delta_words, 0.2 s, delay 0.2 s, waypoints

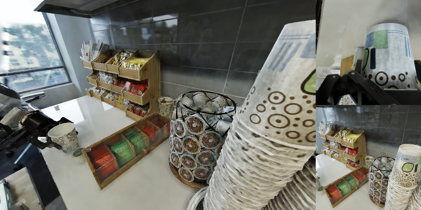R -393 362 368, 80 57 -16, 21 -1 98, 79. Camera 414, -1 47 88, 100 2 0

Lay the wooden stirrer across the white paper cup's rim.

R left 40 up 30 away 10 tipnear 1 tipleft 1 open 9
